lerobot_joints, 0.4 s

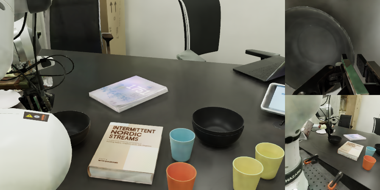R joints 32 46 5 -89 -18 127 44, 557 374 68, 1 -20 -98, -6 98 -20, 23. Camera -198 -314 621, 83 35 -43, 39 -92 0
{"j1.pos": 32.5, "j2.pos": 46.3, "j3.pos": 4.9, "j4.pos": -88.6, "j5.pos": -18.0, "j6.pos": 127.0, "j7.pos": 44.4, "grip.pos": 26}

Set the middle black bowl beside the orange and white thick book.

{"j1.pos": 29.9, "j2.pos": 40.0, "j3.pos": 4.8, "j4.pos": -91.9, "j5.pos": -17.1, "j6.pos": 124.7, "j7.pos": 40.9, "grip.pos": 27}
